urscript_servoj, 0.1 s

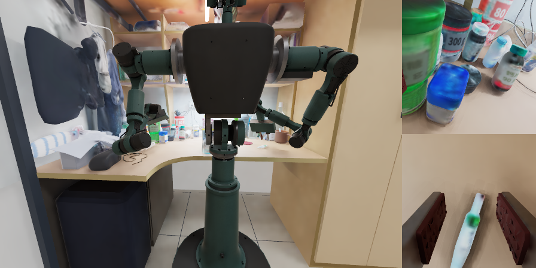R joints 118 -93 42 96 -13 -116 -104, 402 -319 63, 36 -35 -86, -61 -79 6, 34. L joints -56 -98 112 -149 24 49 -23, 405 407 173, 93 -2 -36, 11 -94 33, 86. Camera -646 57 304, 98 6 -20, 6 -100 0
servoj([2.0515, -1.6262, 0.7331, 1.6677, -0.2345, -2.0185, -1.8090]) # right
rq_move(155) # right
servoj([-0.9752, -1.7186, 1.9497, -2.6083, 0.4246, 0.8488, -0.4057]) # left
rq_move(0) # left

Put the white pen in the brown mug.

servoj([1.9809, -1.7037, 0.6451, 1.6747, -0.3560, -2.0726, -1.6581]) # right
rq_move(157) # right
servoj([-0.9720, -1.7153, 1.9420, -2.6033, 0.4181, 0.8411, -0.4077]) # left
